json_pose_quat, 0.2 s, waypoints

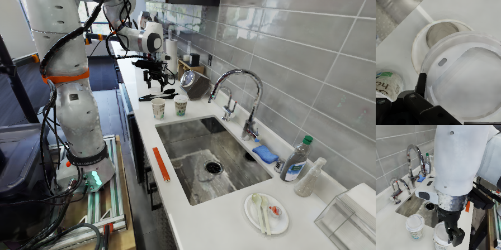R 339 387 183, -2 -2 -100, -73 68 0, 78. Camera 126 -602 628, 33 76 -56, 93 -36 6
{"arm": {"position": [0.339, 0.387, 0.183], "rotation": [0.010, 0.400, -0.916, 0.004], "gripper": 0.078}}

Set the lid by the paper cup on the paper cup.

{"arm": {"position": [0.343, 0.376, 0.158], "rotation": [0.004, 0.402, -0.916, 0.001], "gripper": 0.055}}
